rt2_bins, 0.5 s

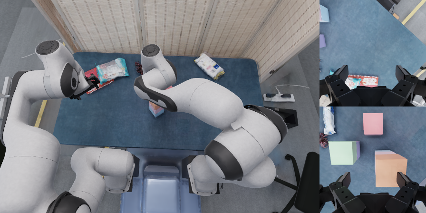R 400 52 250, 1 -1 -100, -80 -61 0, 85. L 311 360 365, 1 0 -100, -61 79 0, 85. Camera -39 12 1123, 36 0 -93, 3 -100 0

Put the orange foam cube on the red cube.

0 108 120 124 128 128 128 0 128 128 128 128 128 128 0
